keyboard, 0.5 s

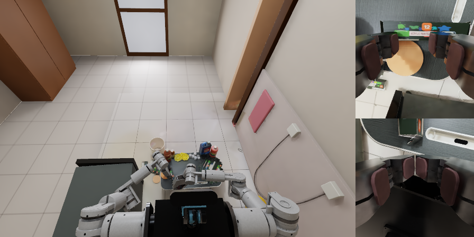R 23 1507 441, -21 98 -6, 95 21 25, 15. L -50 1498 578, 20 98 6, 26 0 -97, 67. Camera 1549, 1 76 65, 100 -2 0

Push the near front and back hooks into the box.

R> a3 f10 x1 L> x1
